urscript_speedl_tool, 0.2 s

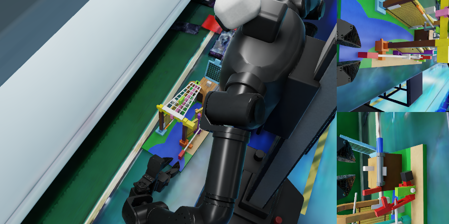R 251 1115 903, -69 56 47, -57 -1 -82, 20. L 23 1194 572, 49 48 73, 83 0 -56, 21. Camera 1265, 0 83 56, 100 0 0

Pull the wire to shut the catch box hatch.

speedl(in_tool([0.000, 0.000, 0.000, 0.00, 0.00, 0.00]), a=5) # right
rq_move(199) # right
speedl(in_tool([0.001, -0.001, -0.024, 0.00, 0.00, 0.00]), a=5) # left
rq_move(196) # left
